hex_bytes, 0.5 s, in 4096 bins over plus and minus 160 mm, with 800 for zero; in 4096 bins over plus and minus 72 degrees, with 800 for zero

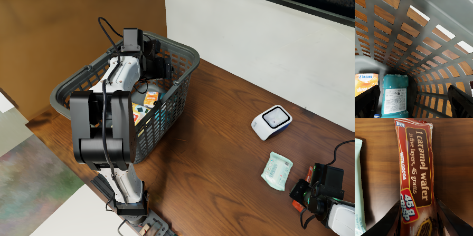R 417 707 212, 33 85 40, 76 1 -65, 36. L -53 514 583, 43 67 60, 90 -39 -22, 80. Camera 727, 0 80 59, 100 0 0

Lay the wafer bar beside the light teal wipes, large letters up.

80F7F9807802806802A855927709218106E084F2F3
